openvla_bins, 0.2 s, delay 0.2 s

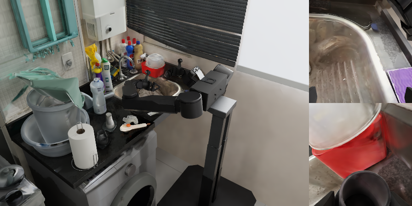R 131 -254 2180, -60 -18 78, 78 5 62, 48. L 6 -124 1974, 78 5 62, 59 26 -77, 83. Camera 1097, 0 -83 -56

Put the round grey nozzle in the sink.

128 128 128 128 128 128 12 128 128 128 128 128 128 218
